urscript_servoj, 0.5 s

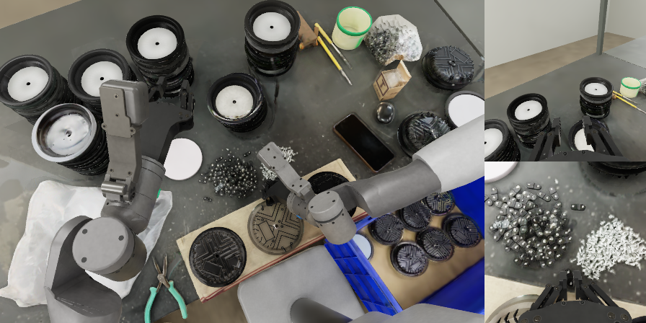R joints 92 22 -107 -113 138 4 -68, 424 24 27, 56 16 -81, 29 -96 1, 9. L joints -88 67 65 -109 -101 33 11, 553 151 374, 82 -55 -18, -56 -83 0, 29. Camera 267 159 790, 30 -12 -95, -41 -91 -1
servoj([1.6092, 0.3865, -1.8634, -1.9663, 2.4044, 0.0649, -1.1952]) # right
rq_move(225) # right
servoj([-1.5418, 1.1671, 1.1274, -1.9072, -1.7555, 0.5715, 0.1920]) # left
rq_move(151) # left

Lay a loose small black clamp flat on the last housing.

servoj([1.7396, 0.5798, -1.8289, -2.0300, 2.3675, 0.4128, -0.9344]) # right
rq_move(255) # right
rq_move(150) # left
